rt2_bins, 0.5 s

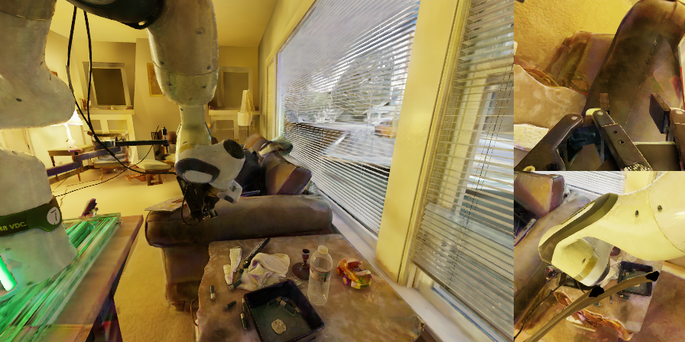R 332 263 221, -30 55 -78, -31 72 63, 45. Camera 346 -469 579, 26 93 -27, 96 -26 2

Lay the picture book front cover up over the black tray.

0 98 162 121 147 136 132 140
